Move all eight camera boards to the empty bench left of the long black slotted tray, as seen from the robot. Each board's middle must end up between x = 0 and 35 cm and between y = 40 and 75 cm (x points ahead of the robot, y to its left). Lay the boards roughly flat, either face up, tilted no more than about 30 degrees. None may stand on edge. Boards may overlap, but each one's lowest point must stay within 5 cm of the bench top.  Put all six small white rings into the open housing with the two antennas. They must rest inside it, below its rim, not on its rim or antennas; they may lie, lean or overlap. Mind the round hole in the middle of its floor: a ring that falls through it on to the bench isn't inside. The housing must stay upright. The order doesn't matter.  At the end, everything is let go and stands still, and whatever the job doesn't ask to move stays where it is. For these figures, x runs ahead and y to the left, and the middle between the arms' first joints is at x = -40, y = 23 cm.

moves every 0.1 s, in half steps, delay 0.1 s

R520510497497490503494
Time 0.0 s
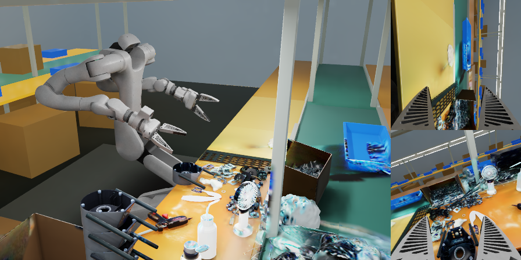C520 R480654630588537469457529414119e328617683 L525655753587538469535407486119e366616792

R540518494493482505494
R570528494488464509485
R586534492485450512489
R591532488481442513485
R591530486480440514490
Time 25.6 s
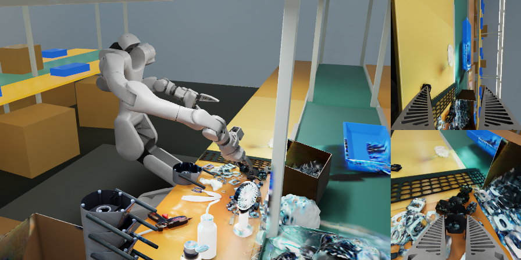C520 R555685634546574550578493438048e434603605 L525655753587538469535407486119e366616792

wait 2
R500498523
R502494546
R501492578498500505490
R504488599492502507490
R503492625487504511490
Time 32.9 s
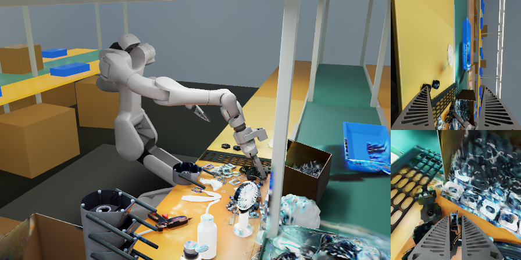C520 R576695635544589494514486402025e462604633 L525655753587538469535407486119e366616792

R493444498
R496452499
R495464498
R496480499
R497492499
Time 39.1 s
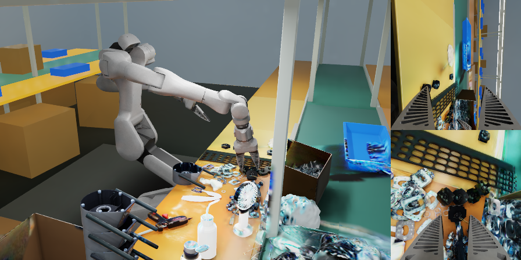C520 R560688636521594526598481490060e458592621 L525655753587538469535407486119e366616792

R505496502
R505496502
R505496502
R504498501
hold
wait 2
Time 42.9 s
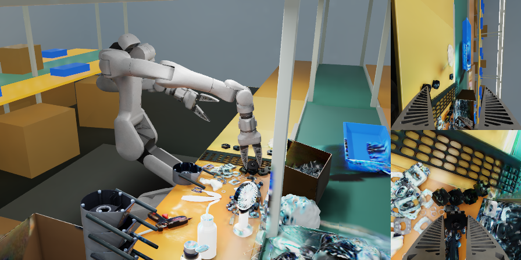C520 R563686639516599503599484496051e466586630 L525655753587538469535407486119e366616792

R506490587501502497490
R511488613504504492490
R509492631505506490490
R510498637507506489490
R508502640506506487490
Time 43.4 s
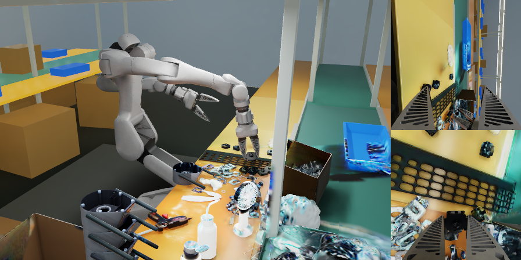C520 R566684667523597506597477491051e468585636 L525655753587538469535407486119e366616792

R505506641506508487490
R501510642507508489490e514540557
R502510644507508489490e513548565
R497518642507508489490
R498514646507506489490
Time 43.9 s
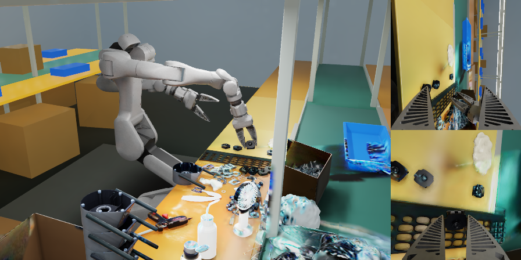C520 R570684702536593509592466481051e472591651 L525655753587538469535407486119e366616792

R498514646505506492490
R498514646506504493490
R497526631
R498538611
R496546572
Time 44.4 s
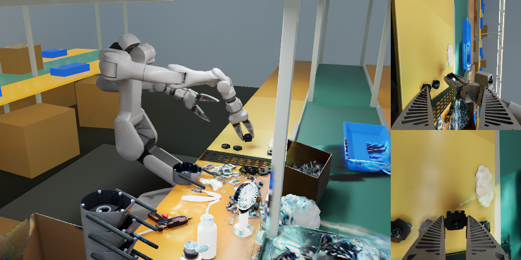C520 R571688733542590511589462476051e471599674 L525655753587538469535407486119e366616792

R494548541
R497536514e480528533
R495522510
R490516508501500502514
R496506506500500500508
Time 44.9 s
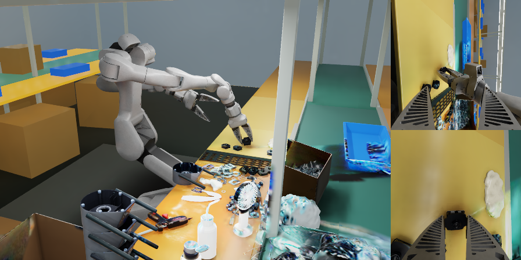C520 R570696738541590511590462477053e467604686 L525655753587538469535407486119e366616792

R499502504
hold
hold
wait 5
R494486500
R489472498
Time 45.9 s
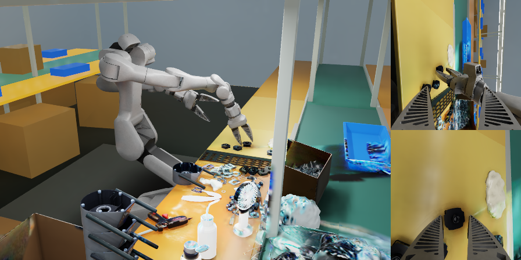C520 R570695739541590511590462478059e468604683 L525655753587538469535407486119e366616792

R483456470503504501500
R480446450504506501500
R480456405508514499500
R478472376513520500500
R472492355518524502500
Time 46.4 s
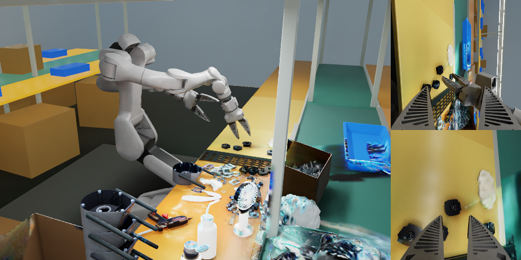C520 R565683726543589515587463468059e469604661 L525655753587538469535407486119e366616792

R469500356520526503500
R467506352521528505500
R467508357523528504500
R467508357522528503500
R464510360522528503500
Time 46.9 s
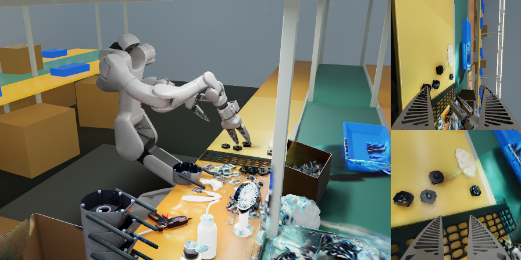C520 R559681693547585523577473442059e455613631 L525655753587538469535407486119e366616792

R465508364522526503500e411506407
R465508364520524503500e411494413
R476496358517522500500
R470504366516520503500
R475524390510514503500
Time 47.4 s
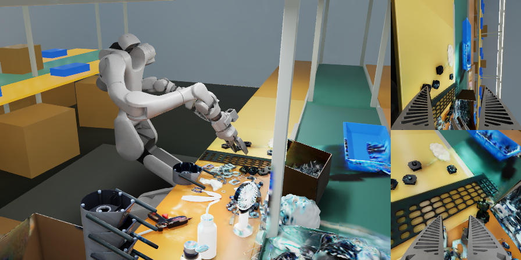C520 R552680660552581529564486424059e435615612 L525655753587538469535407486119e366616792

R485540412504506501500
R494544453
R499544481
R498526501
R496510506
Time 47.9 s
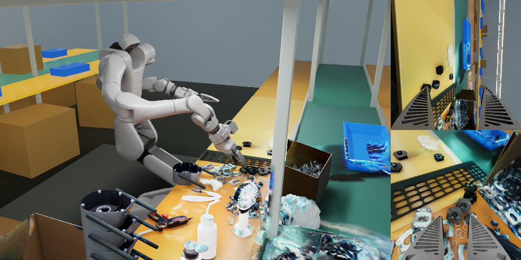C520 R551688648553580528561487422059e427615608 L525655753587538469535407486119e366616792

R497502503
R497502503
R497502503
R497502503
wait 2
R507514506
R515526512
R522532513
R524534514
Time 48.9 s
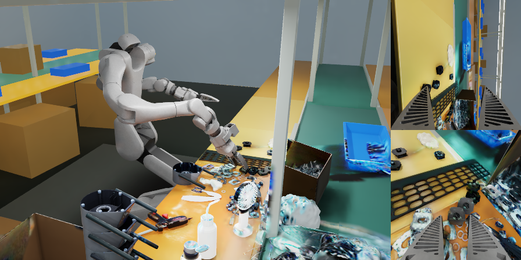C520 R553693650552580529562488422059e429617610 L525655753587538469535407486119e366616792

R522528513
R517522511
R510512505
R504506501
R503502497500500500477
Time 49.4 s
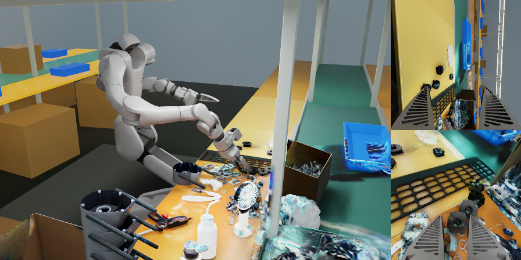C520 R556698653552580529562488422059e432619613 L525655753587538469535407486119e366616792

R503500497500500500477
R501500497500500500489
R501500497500500500489
R501500497500500500489
R501486497
R499472498
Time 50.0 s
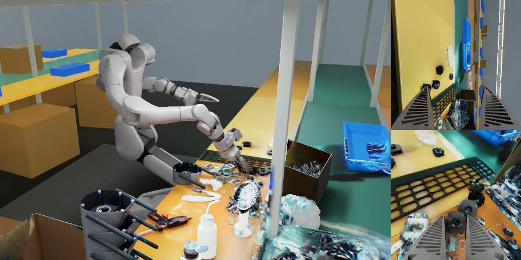C520 R557697652552580530562488422047e432619613 L525655753587538469535407486119e366616792

R496454495
R497440492
R497448492
R498460494
R499478496
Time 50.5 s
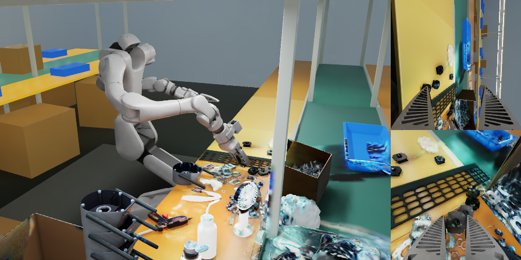C520 R556687652552580530562488423047e432615611 L525655753587538469535407486119e366616792

R501488496
R501494496
R501494497
R501494497
R499496498
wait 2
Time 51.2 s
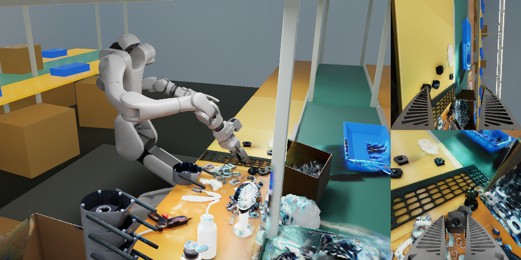C520 R556686652552580530562488422047e433615611 L525655753587538469535407486119e366616792

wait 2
R506496523
R513494548499502503490
R522492588499502504490
R529490613499504504490
R532498633499506509490
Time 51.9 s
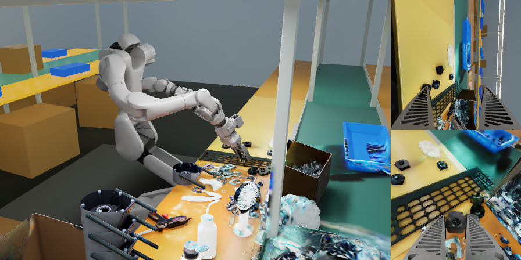C520 R560684665551582527559489420047e442617620 L525655753587538469535407486119e366616792

R531508644498506511490
R533508650498506511490
R532506652500506511490
R530508653500506511490
R530508653500506511490e558454641
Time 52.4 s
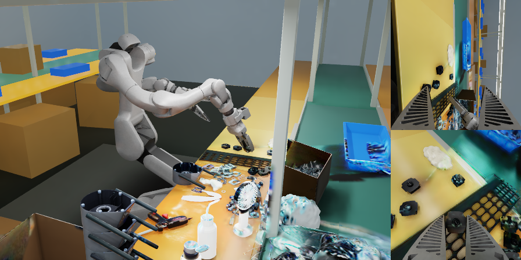C520 R568688699544587521554493416047e460618649 L525655753587538469535407486119e366616792

R527520633500502506490e540454615
R534524605
R521536563
R510538533
R506528511
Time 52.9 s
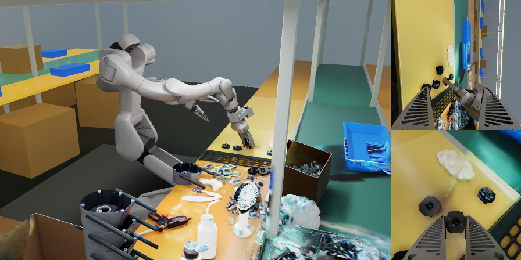C520 R573696720542588521553495415047e467612671 L525655753587538469535407486119e366616792

R502520506
R501510504500500500514
R501506504498500501508
R503500503499500498505
R505496502e503496490
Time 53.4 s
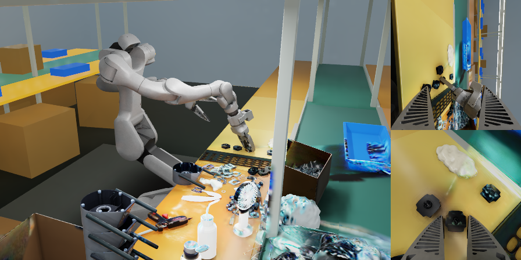C520 R572698720541589520553495415056e467612673 L525655753587538469535407486119e366616792

Re503496490
R509496495
hold
hold
hold
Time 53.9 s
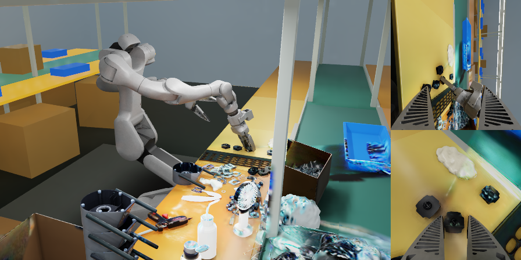C520 R573698720542588520553495415056e467612672 L525655753587538469535407486119e366616792

hold
hold
hold
hold
R495488498
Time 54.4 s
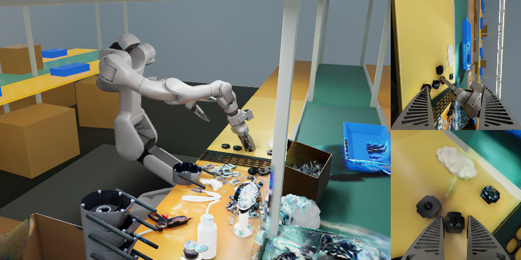C520 R573698720542588521553495415056e467612670 L525655753587538469535407486119e366616792

R489474493
R478464468
R469460445502502499500
R471474404502504495500
R469492375504502492500e452534356
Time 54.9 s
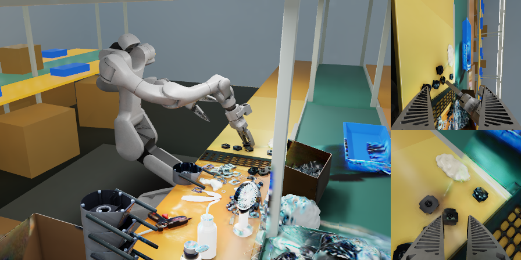C520 R569687711546586522552494415056e463615656 L525655753587538469535407486119e366616792

R469502356505504490500e433524341
R482494345505506485500
R477498351507506485500
R478500353507506485500
R476500353506506487504
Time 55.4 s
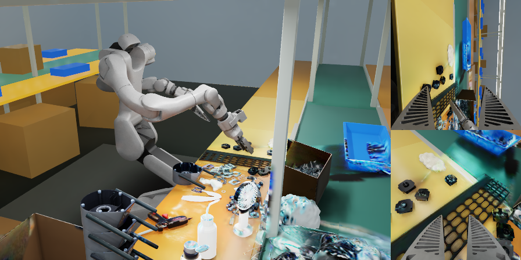C520 R563686677556578526549494413056e445619625 L525655753587538469535407486119e366616792

R478498353507506489500
R483504372504504492500
R489510387501504496500
R496524431
R503536463
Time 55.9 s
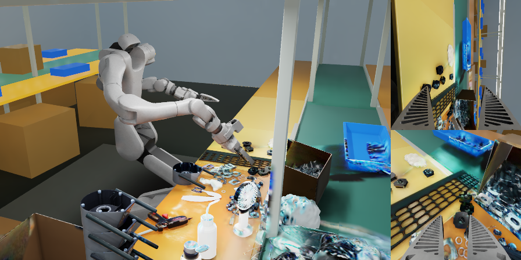C520 R561687649562574527546493412059e429617610 L525655753587538469535407486119e366616792

R503524490
R501510502
R499504504e498510507
R499504503
R494508502
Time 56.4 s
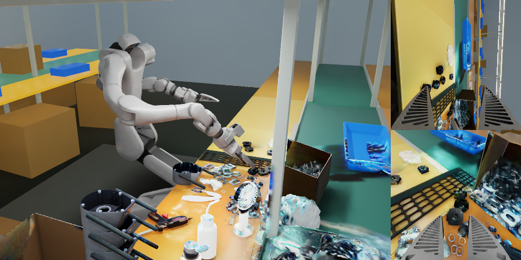C520 R562689648562573527546493412059e428618611 L525655753587538469535407486119e366616792

R496508499
R496506499
R498504501
hold
hold
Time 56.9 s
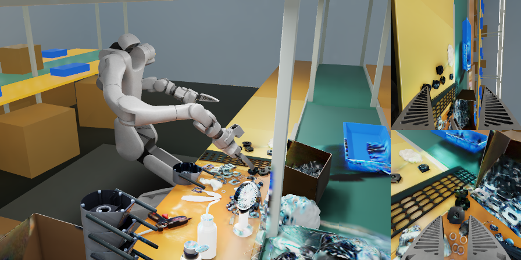C520 R561690648562574527546494412059e429619611 L525655753587538469535407486119e366616792

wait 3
R515516505501500497500
R528534511503500497500
R528540519
R528534519
R518518515
